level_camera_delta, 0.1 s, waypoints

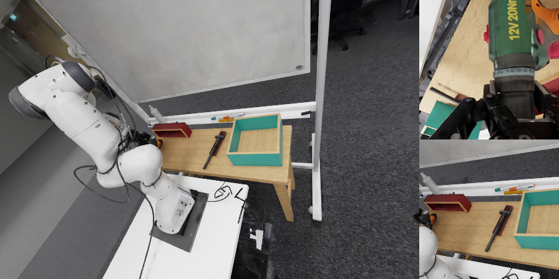R -663 610 674, 56 83 -6, -19 20 96, 46. Camera 700, -31 69 65, 91 41 0

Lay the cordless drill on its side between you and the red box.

R547521496495500544460
